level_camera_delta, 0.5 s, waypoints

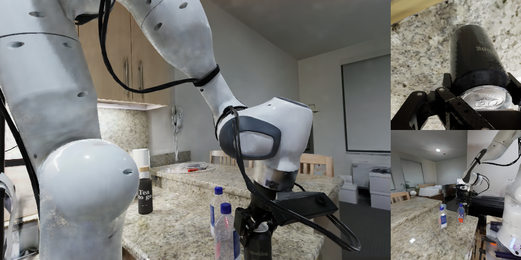R 139 268 474, -15 94 32, -93 -2 -37, 67. Camera 384, 0 -2 100, 100 4 0

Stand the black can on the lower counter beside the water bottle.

R508522502501502497460
